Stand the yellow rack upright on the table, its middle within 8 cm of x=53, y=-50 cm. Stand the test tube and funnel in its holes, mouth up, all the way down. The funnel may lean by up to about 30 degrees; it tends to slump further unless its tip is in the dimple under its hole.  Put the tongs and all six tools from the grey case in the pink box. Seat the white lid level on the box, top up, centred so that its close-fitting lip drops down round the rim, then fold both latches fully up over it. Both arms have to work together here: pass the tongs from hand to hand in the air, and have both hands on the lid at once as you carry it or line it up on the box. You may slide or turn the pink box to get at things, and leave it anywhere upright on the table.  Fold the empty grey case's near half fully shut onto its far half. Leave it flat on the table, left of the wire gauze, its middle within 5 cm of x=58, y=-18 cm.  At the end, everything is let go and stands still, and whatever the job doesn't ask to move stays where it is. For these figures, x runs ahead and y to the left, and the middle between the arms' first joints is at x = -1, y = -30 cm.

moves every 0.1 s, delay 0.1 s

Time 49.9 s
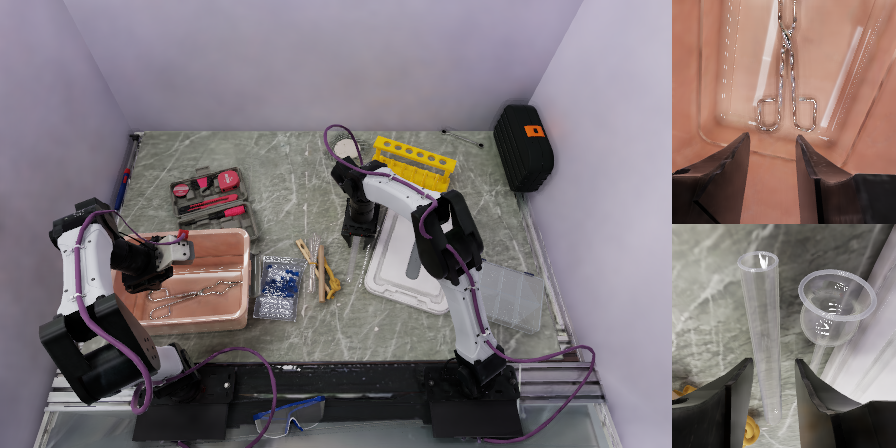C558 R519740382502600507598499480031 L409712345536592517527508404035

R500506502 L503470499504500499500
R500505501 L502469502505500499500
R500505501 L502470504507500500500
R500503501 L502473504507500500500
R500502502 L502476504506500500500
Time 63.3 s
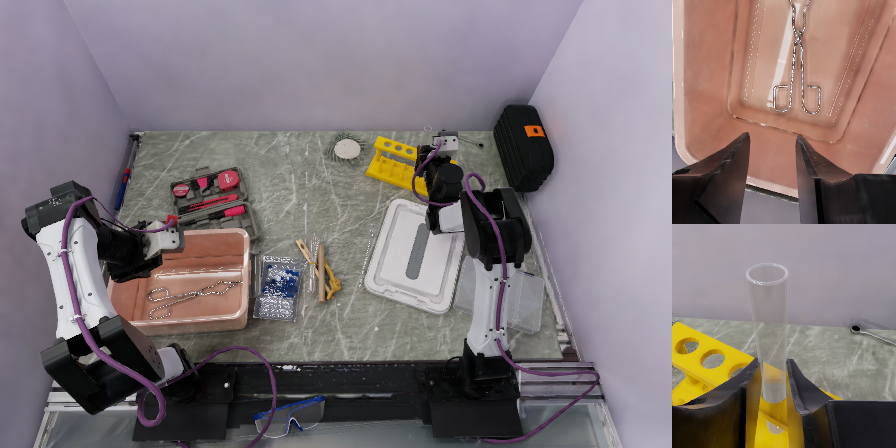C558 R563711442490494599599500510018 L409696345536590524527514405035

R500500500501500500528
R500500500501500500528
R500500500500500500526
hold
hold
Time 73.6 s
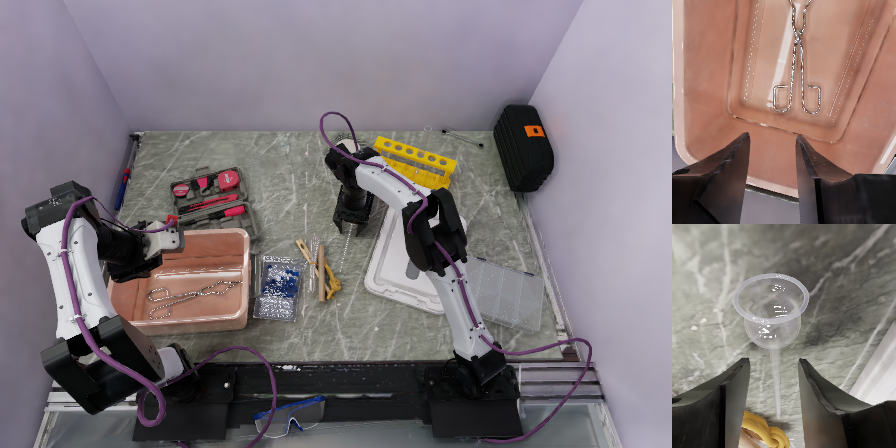C558 R515740392501600508597501476036 L409696345536590524527514405035

R502503499
hold
hold
hold
R500498501
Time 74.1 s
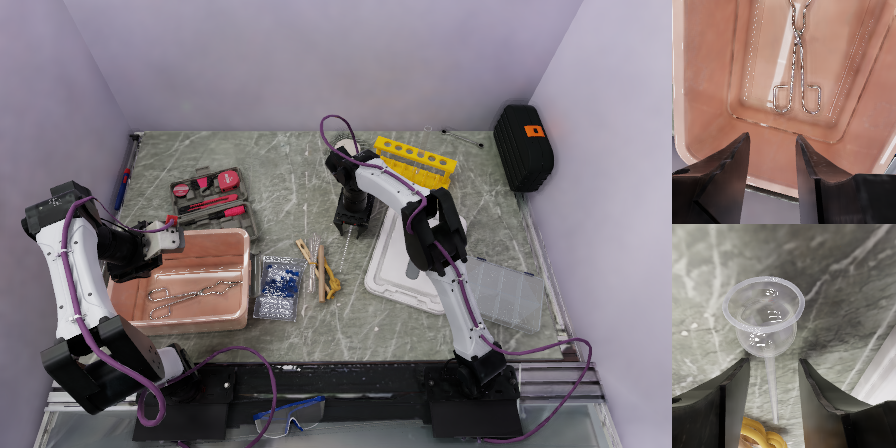C558 R515741391501600507597500475036 L409696345536590524527514405035

R500498500
R500498500
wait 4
R500498500500500500464
R500498500500500500464
R500498500500500500477
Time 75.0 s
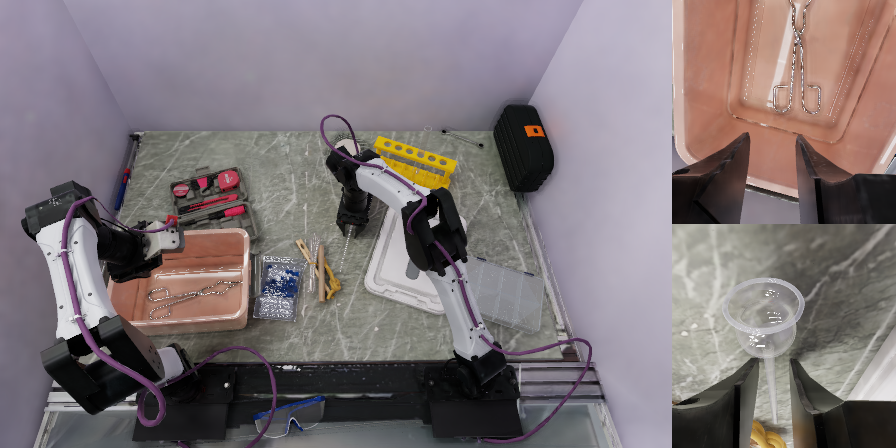C558 R515741391501600507597501476023 L409696345536590524527514405035

R500498500500500500495
R500498500500500500495
R499498501500500500495
R498487499
R496476498
R496466497
R497460496
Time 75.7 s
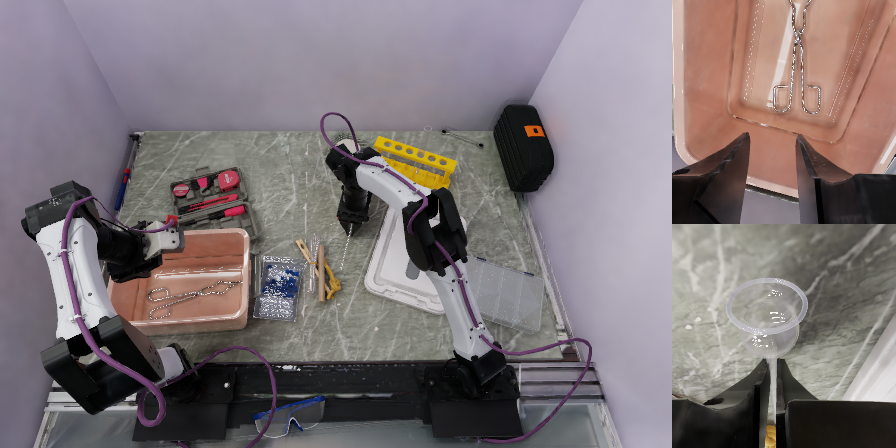C558 R515739391501600507597500476006 L409696345536590524527514405035

R499468496
R500477496
R500484496
R499486497
R497486500503500501495
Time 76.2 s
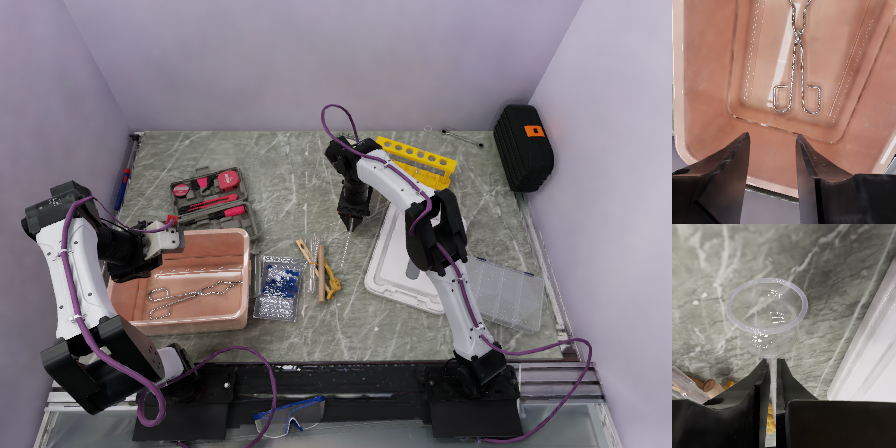C558 R515733391502600505597499476006 L409696345536590524527514405035

R497486501503500501495
R497487501503500502495
R497488501503500501495
R497492501
R498498500
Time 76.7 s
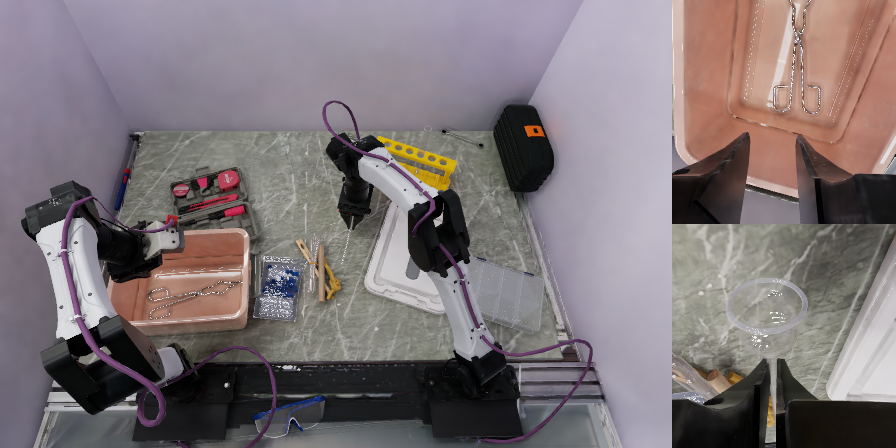C558 R515730391501600507597501476006 L409696345536590524527514405035

R499503500
R500505500
R501504500
R501504500
R501504500
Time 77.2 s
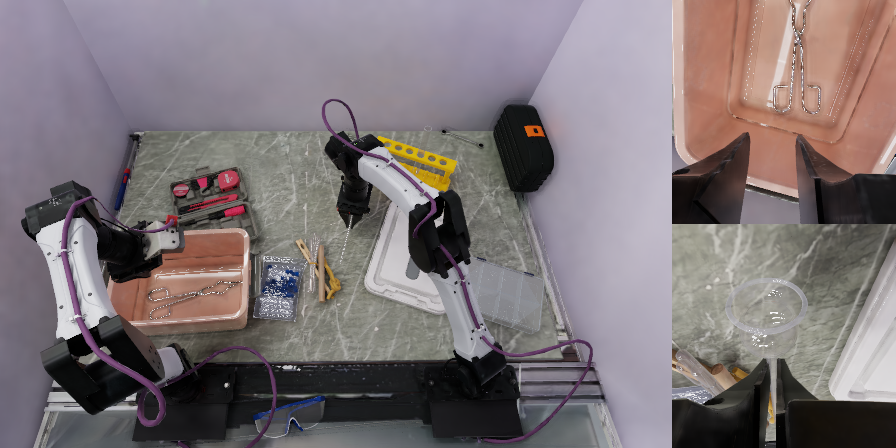C558 R514729391501600508597501476006 L409696345536590524527514405035

R501504500
R502504500
R501504500
R501504500
R508490512506498503495
R515476523513497507495
R521464532519496509495
R524450540525494511495
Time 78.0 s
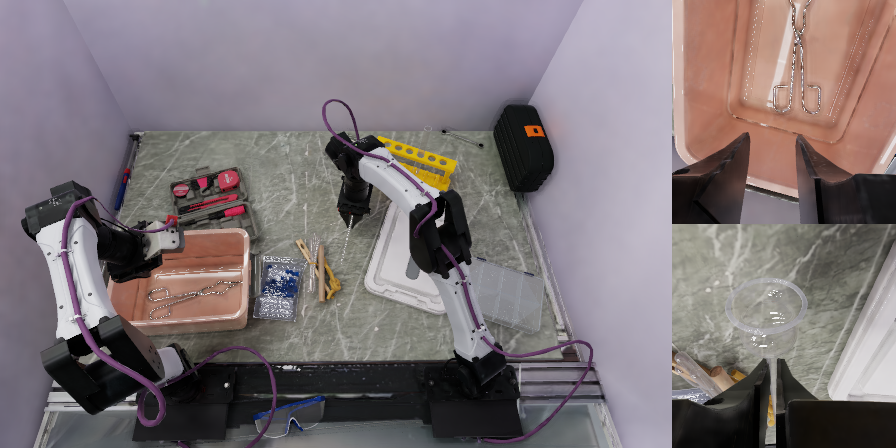C558 R516728392500599510597503477006 L409696345536590524527514405035

R522442547529493512495
R519445547530492511495
R517452544530491508495
R517458543529491507495
R516459543530490505495
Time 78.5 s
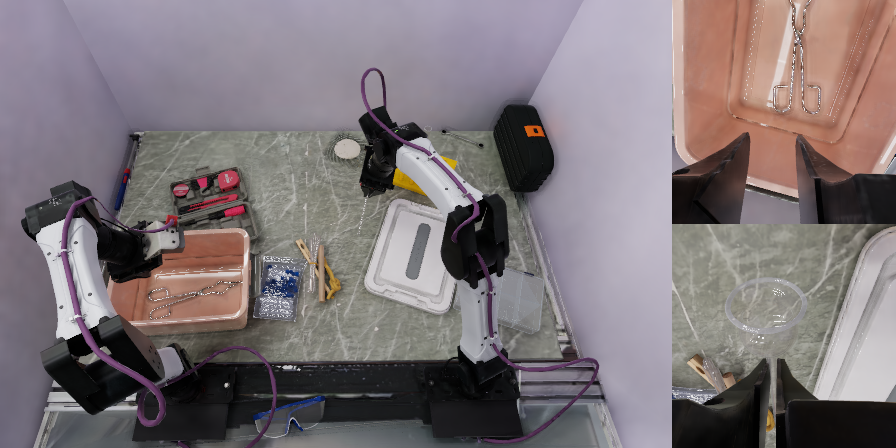C558 R524712404489593536597518483006 L409696345536590524527514405035

R516456545532491505495
R516454546533491504495
R516452546534491503495
R515452546535492502495
R514454544535492501495
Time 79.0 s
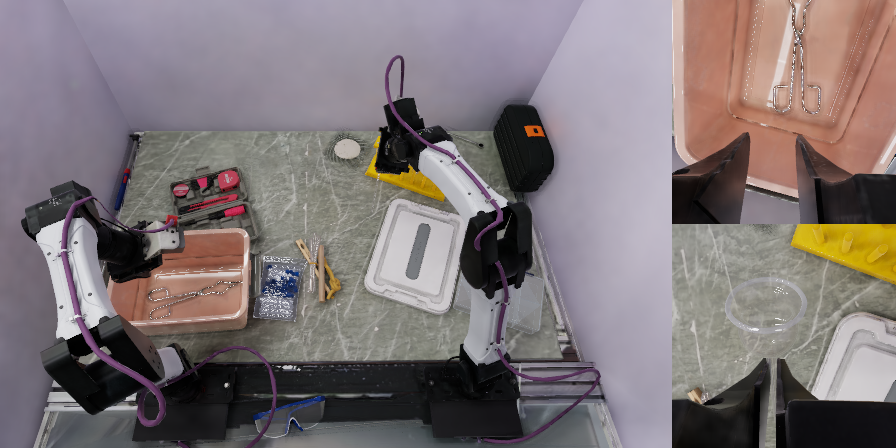C558 R531702416483578560597524496006 L409696345536590524527514405035

R514455544536492500495
R515454544536493499495
R515453544537493498495
R515451543538494497495
R515450541538494496495
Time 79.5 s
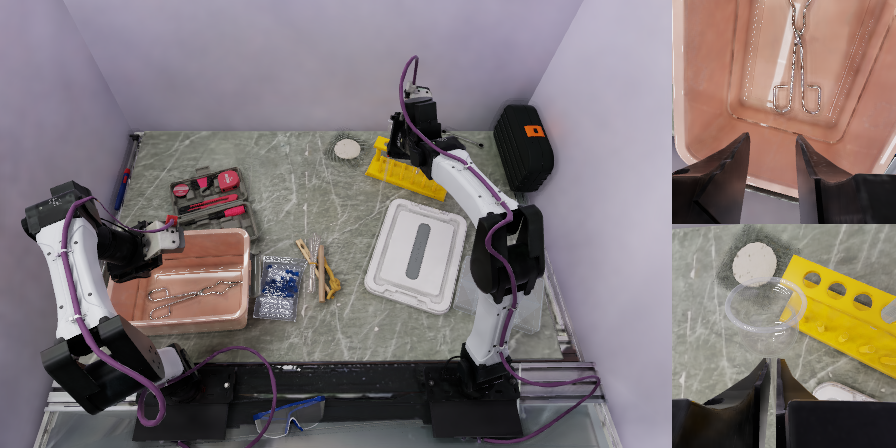C558 R539694430481555581598520508006 L409696345536590524527514405035

R515449540539495496495
R516448539539496495495
R517451538539496494495
R516463536536497493495
R514477534533497492495
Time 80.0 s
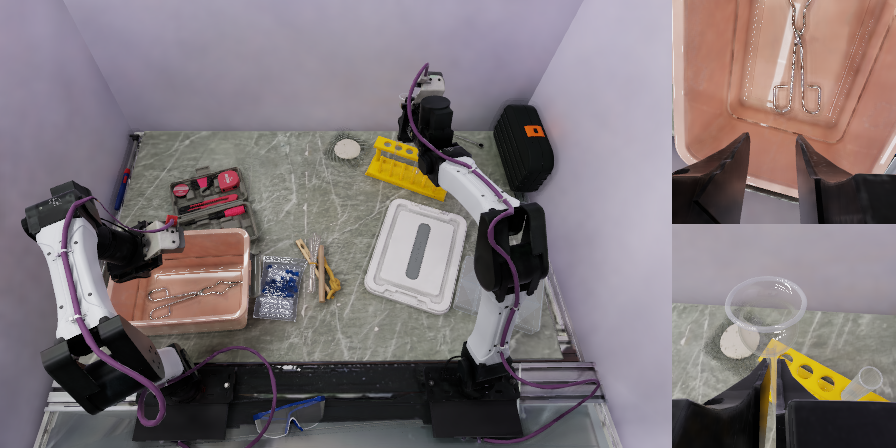C558 R545683442483525595598511515006 L409696345536590524527514405035

R509498524524497494495
R504507515516497495495
R501506507512497497495
R500497504511497498495
R501497503510497499495
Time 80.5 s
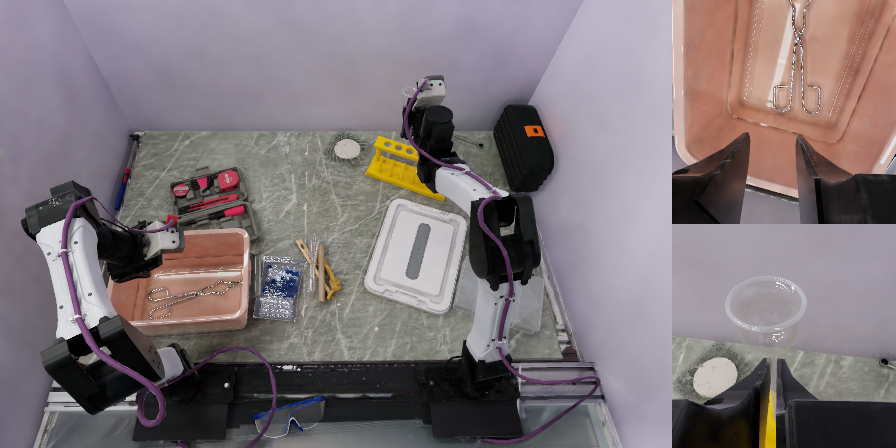C558 R548685449483509598599503516006 L409696345536590524527514405035

R501502502508497498495
R501507502506497498495
R500511502505497498495
R501511502505497498495
R501510502505497498495
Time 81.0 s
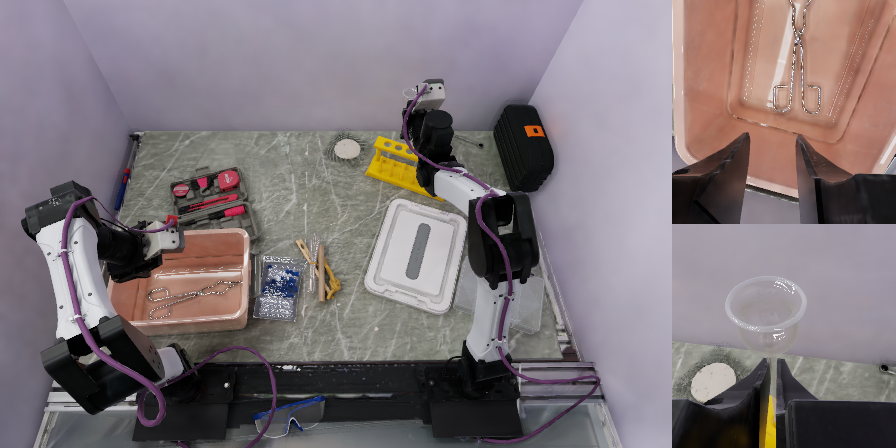C558 R548686449483506598599502516006 L409696345536590524527514405035

R501506501505497498495
R501503501505497499495
R501500501505497499495
R501500501505497499495
R500500501505497499495
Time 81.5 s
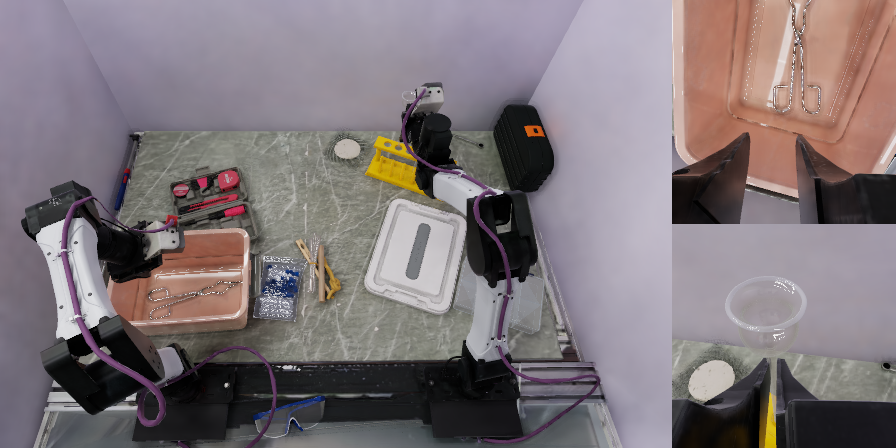C558 R548688449483506598599502517006 L409696345536590524527514405035

R501501501505497498495
R501500501504498499495
R501499501504498499495
R500495501503499499495
R499494501
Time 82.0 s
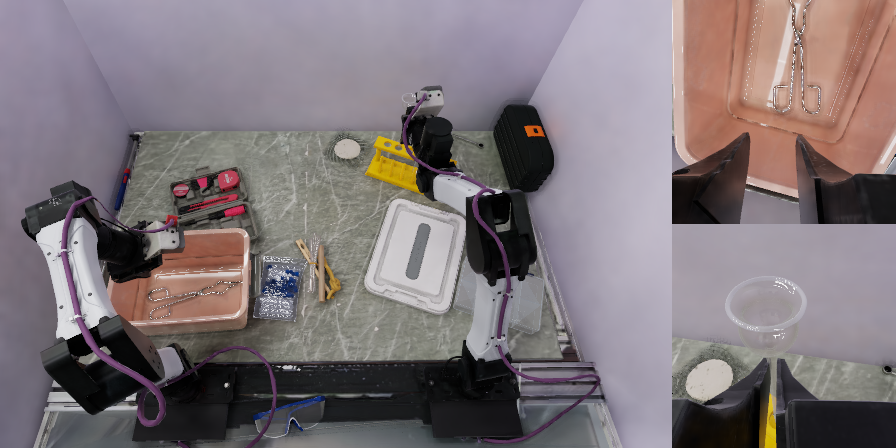C558 R548689449481503598598501519006 L409696345536590524527514405035

R500496500
R500498500
hold
hold
R500503500 L502499514503493498530
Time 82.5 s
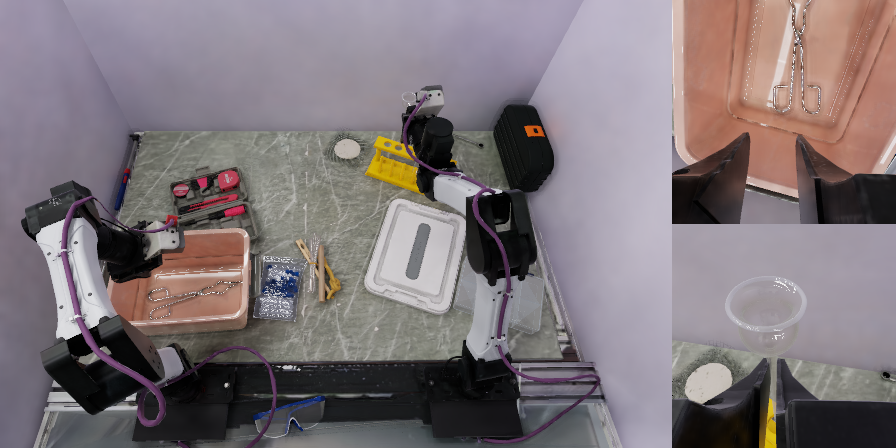C558 R548688449480502598598500520006 L409696345536590524527514405035

R501508500 L505498528506486496530
R501513500 L507497541509480493522
R501518500 L509496549511477491500
R501528500 L510496553512474489500
R501534501 L510497554512473488500
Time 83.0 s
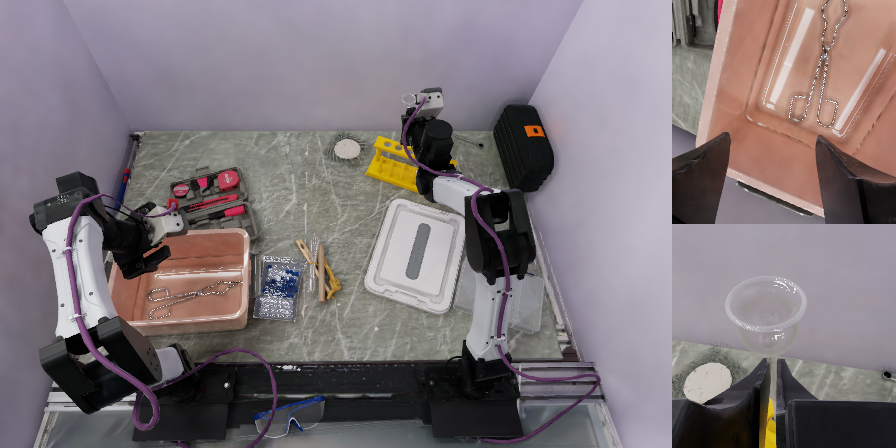C558 R548691449480501598598500520006 L410696353533588535543519412065

R501538501 L510496555512472488500
R501540501 L509495556513472488500
R501535500 L508494557514472488500
R501529500 L506495558514471489500
R501520500 L503496559514471490500
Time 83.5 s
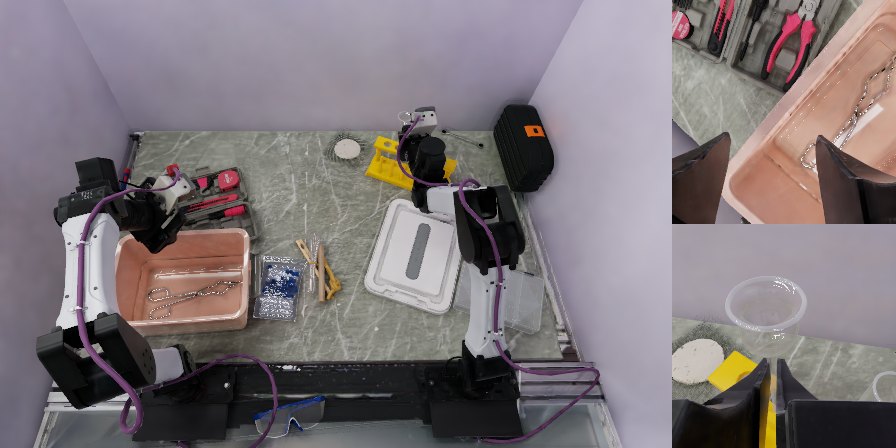C558 R548706449480504598598500520006 L414695370529579554569522431065

R501514500503500501495 L501496561514470491500
R501507500 L498498562515470491500
R501503500 L497499563515470492500
L496497549513477494500
L495498549514478495500
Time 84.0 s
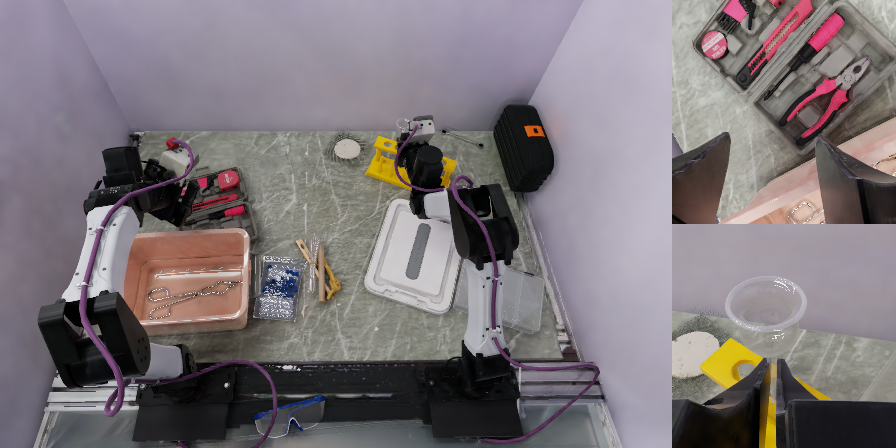C558 R548710449480502598598500520006 L416698387518571568588519457065

R501502499 L494500549515478495500
R501503499 L496500546514480496500
R501504499 L496506548513480495500
R501503499 L495506550514480495500
R500503500 L494506551515480495500
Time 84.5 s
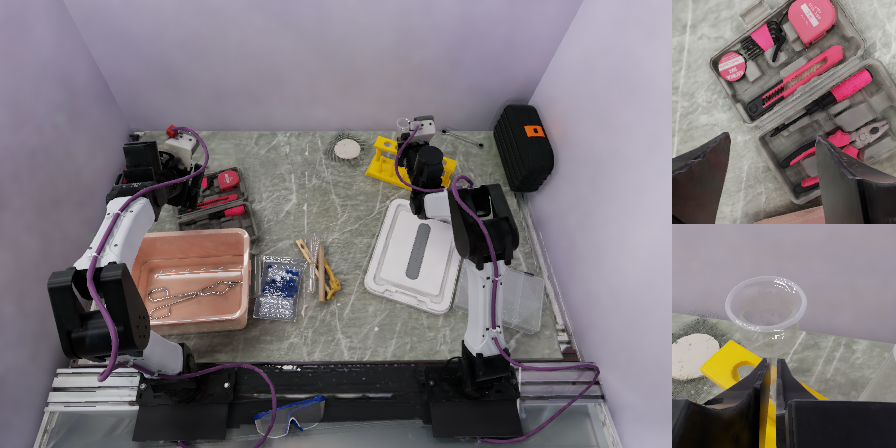C558 R548710449480501598598500520006 L415704400506566575596516478065

R500502500 L493509552515480496500
L493508553515480496500
L493506555516480496500
L494496546516484497500
L494489550518484497500
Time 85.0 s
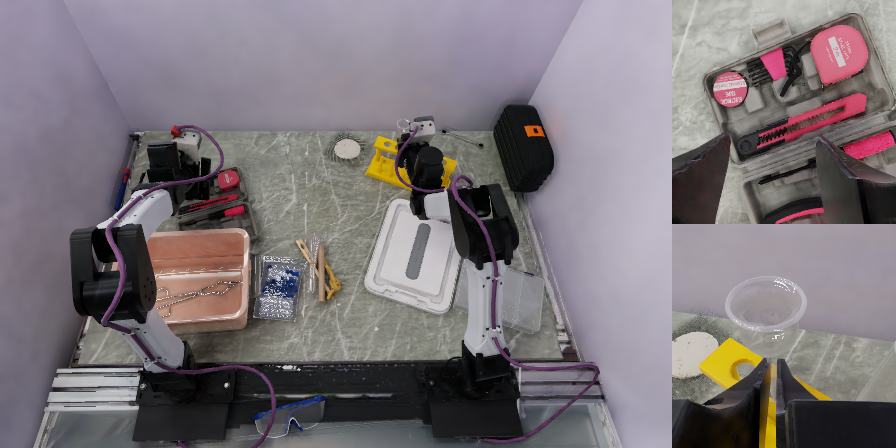C558 R548711449480502598598500520006 L413718413494564576599511498065

L493483555520483497500
L494485560521483497500
L496488551518485498500
L496488543516486498500
L496484539516487498500
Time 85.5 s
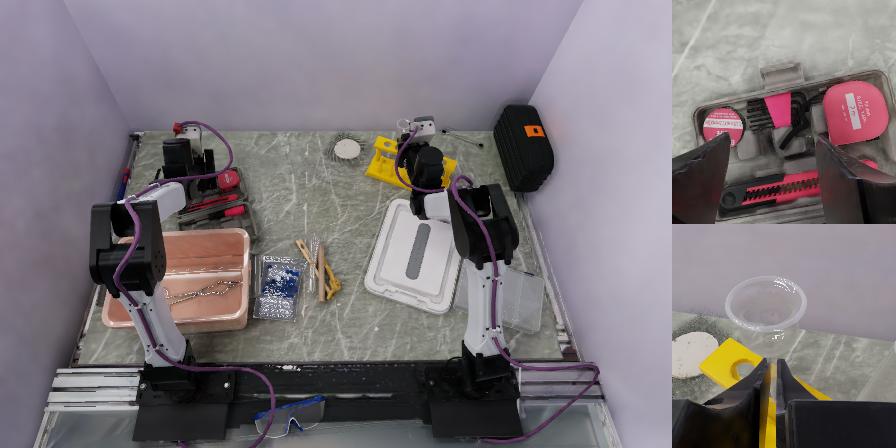C558 R548711449480502598598500520006 L411725425484559579599508514065

L496480540517488498500
L497481537516490499500
L499482532514491499500
L499481529513492499500
L500479528513493500500
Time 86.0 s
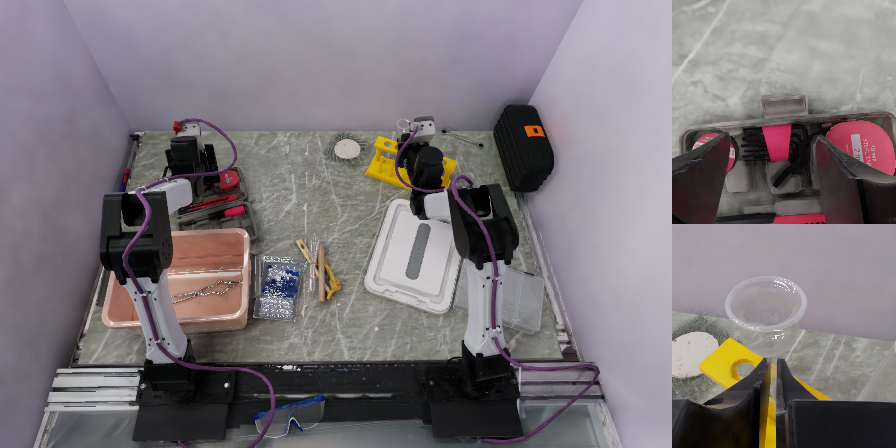C558 R548711449480502598598500520006 L410728432477556580597505525065

L500479527513493500500
L500480526513494500500
L501482526512494500500
L501480523512495500500
L501478521511495500500
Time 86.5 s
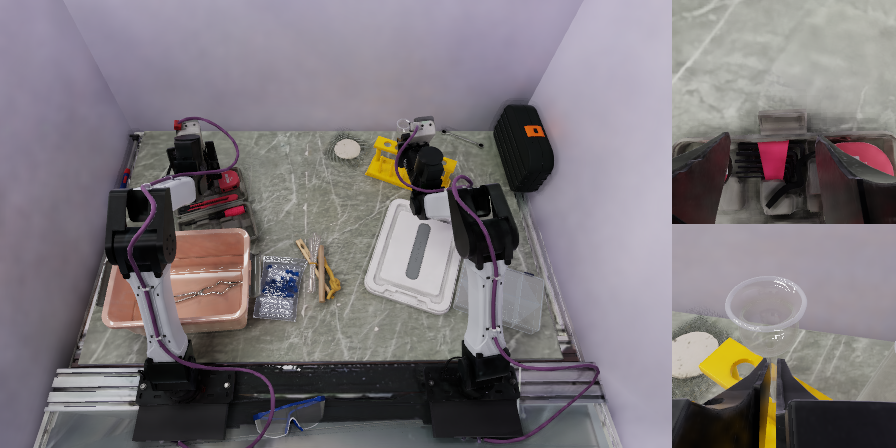C558 R548711449480502598598500520006 L410729435474554580596504529065

L502476518511496500500
L502476518511497500500
L502477517510497501500
L502478517510497501500
L502479516510498501500
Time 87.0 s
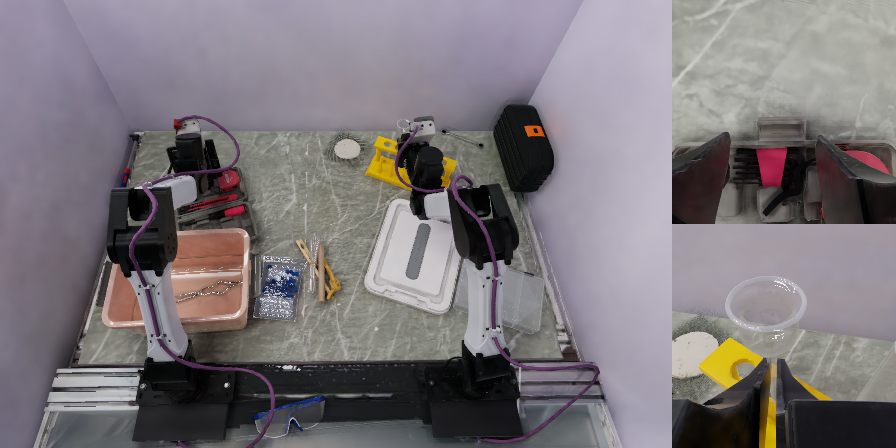C558 R548711449480502598598500520006 L409728437472552580595503531065

L501485511507499500500
L499493505504499500500
L498499501
L498501500
L499502499
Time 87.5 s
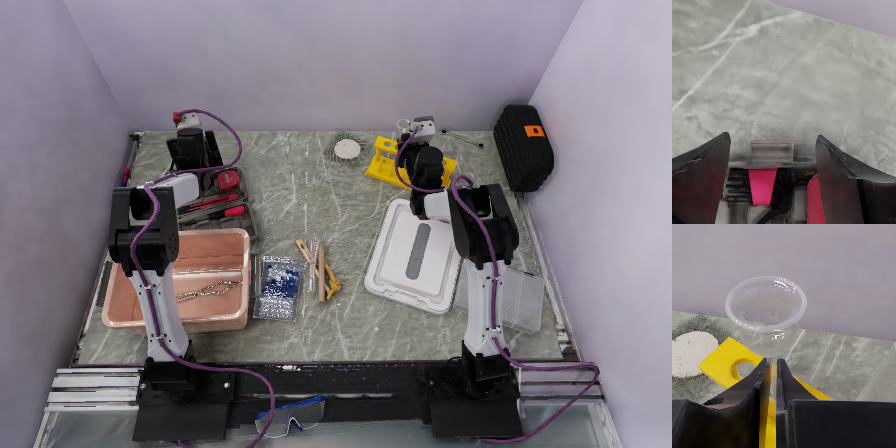C558 R548711449480502598598500520006 L410723441470545584594501533065

L499503498
L499502498
L499502499
L499502499
L499502499
L499502499
L500502499
L501502499
R500500500500500500540 L498511498
R500500500500500500540 L495519498499499500500
R501499492500500500534 L495525498
R503498484 L496527498
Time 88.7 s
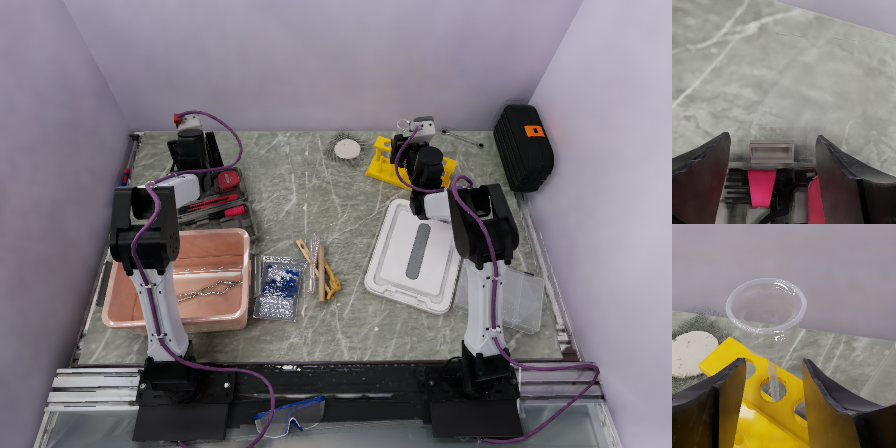C558 R548711449480502598598500520043 L410726441470546584594501533065

R505497476 L496524497
R506489472 L497521496
R506477469504501501500 L497516495
R506475469505501501500 L496511495
R506475471506501501500 L497508495
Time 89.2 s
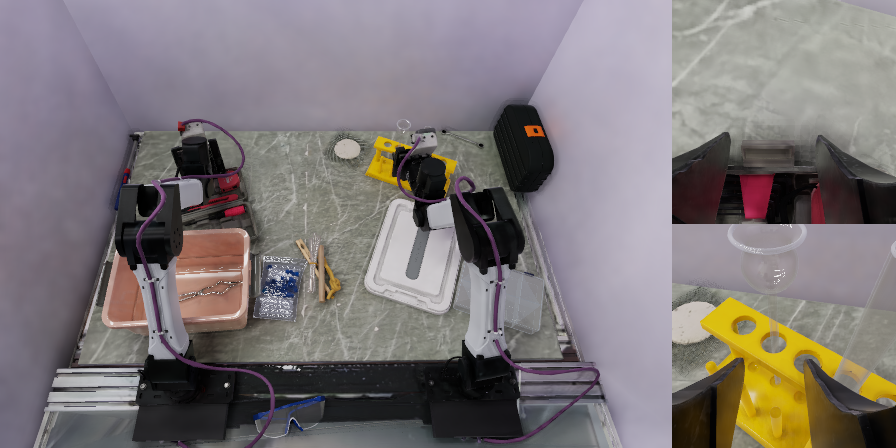C558 R550715440481507598598500520044 L410732442470546584594501533065

R505476476506500501500 L497506495
R504477480506500501500 L496507494
R504478483506500501500 L497507494
R503478486506500501500 L497507494
R503479487506501501500 L497504496
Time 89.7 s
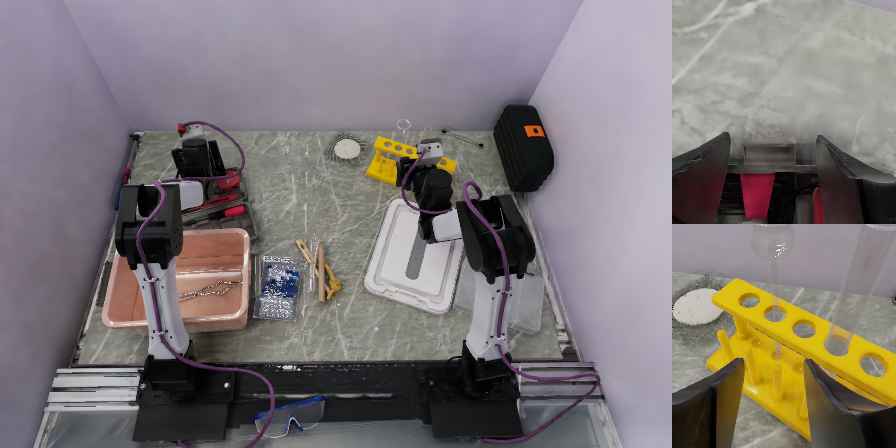C558 R552714432481507598598500520044 L410733441470546584594501533065

R503480488506501501500 L498501499
R503481488505500501500
R503481488505500501500
R502480491505500501500
R501481494505500501500
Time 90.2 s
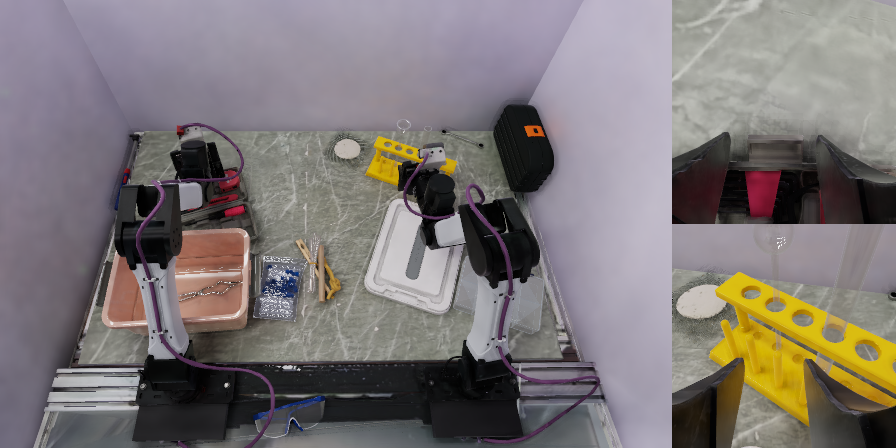C558 R552713428481507598598500519044 L409734440470546583594501534065

R501482496505500501500
R501484496505500501500
R501484496505500501500
R501484496504500501500
R501485497504500501500
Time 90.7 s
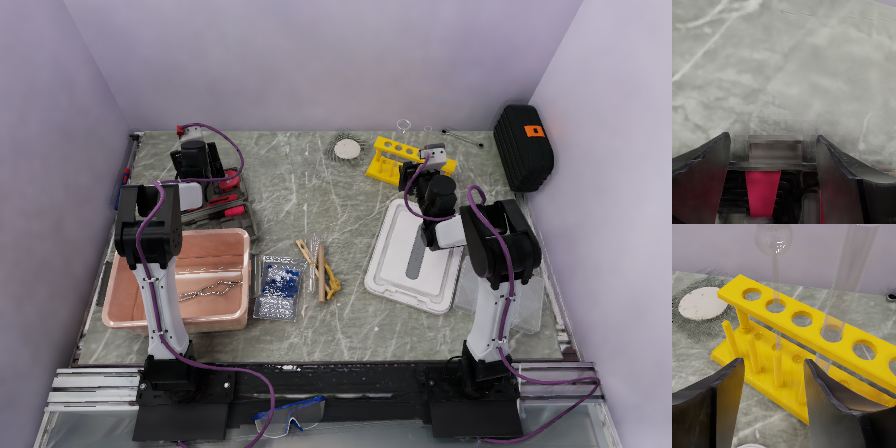C558 R553712428481505598598500519044 L409734440470546583594501534065

R500488499503500501500
R500495500
R500503500
R500505500
R500505500
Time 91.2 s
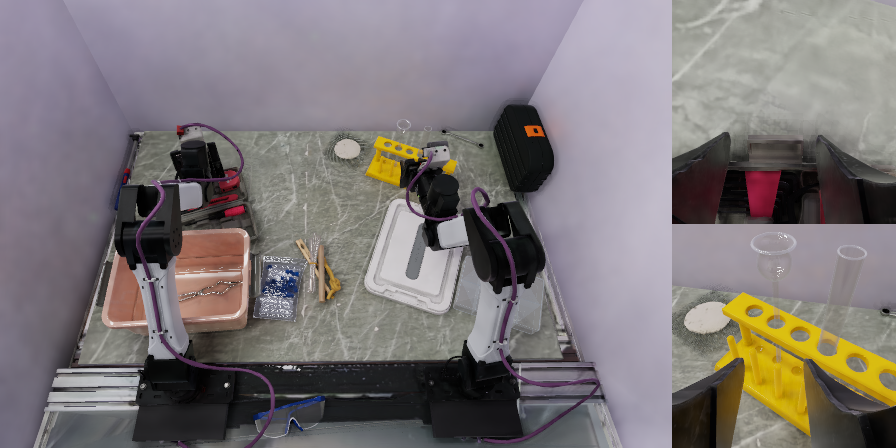C558 R553707427481501598598500519044 L409734440470546583594501534065

R500505500
R500505500
R500505500
R500505500
R500505500
R500505500
R500505500 L501500500500500500460
R500505500 L501500500500500500460
R500504500 L501500500500500500460
R500504500 L500500499500500500461
R500504500 L500500499500500500461
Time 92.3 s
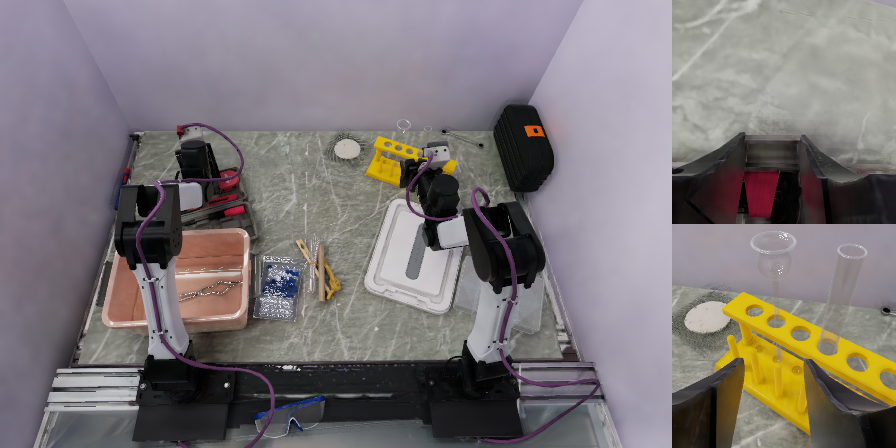C558 R553707427481501598598500519044 L409734441470546584594501534040

R500503500 L500500499500500500461
R500503500 L510500504499506500490
R500502500 L520500509500513500490
R500502500 L528500513500518501490
L533499516500523501490
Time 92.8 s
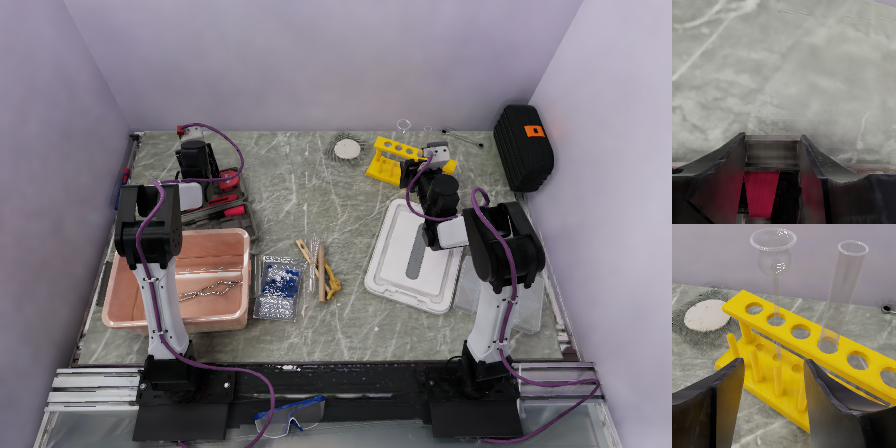C558 R553708427481502598598500519044 L410734441471546584595501532040

L538499517500526501490
L541499517500528501490
L543499514500529501490
L545499512499530501490
L547499509499530501490
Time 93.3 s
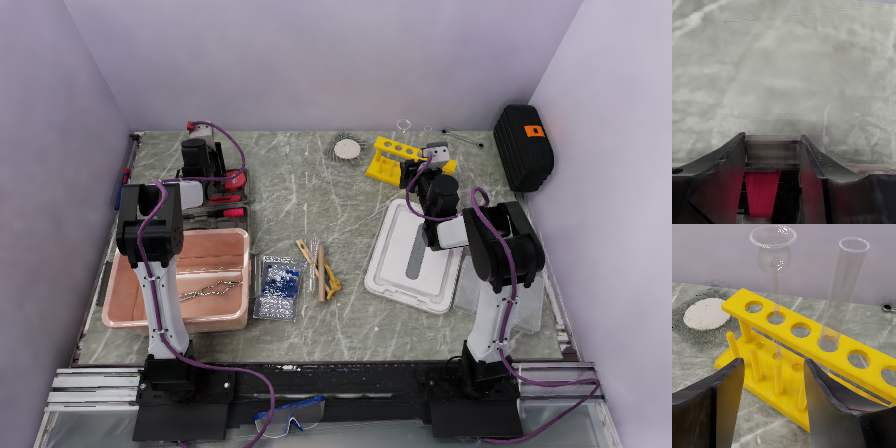C558 R553708427481502598598500519044 L417734444490546588599501511040

L548499507499530501490
L548500503499530501490
L549499502500530501490
L549500499500531501490
L548499498500531501490
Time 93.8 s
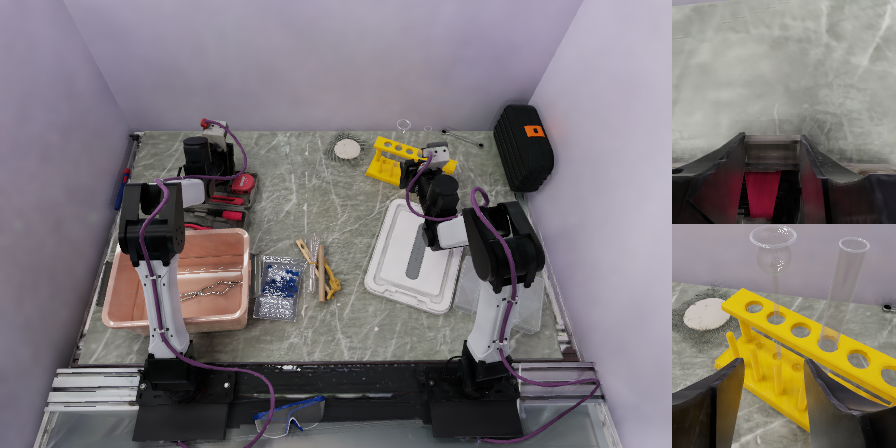C558 R553708427481502598598500519044 L427734446512546588599501486040

L548500495499531501490
L547500493499531501490
L547500490499531501490
L547500488500531501490
L546500486500531500490
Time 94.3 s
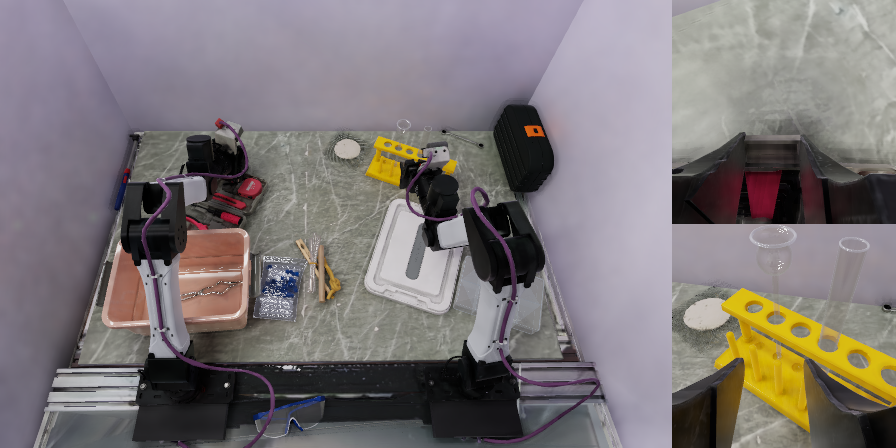C558 R553708427481502598598500519044 L438734444535546582592501460040

L546500484500531500490
L545500482500530500490
L545500480500531500490
L544500478499531500490
L543500476499531500490
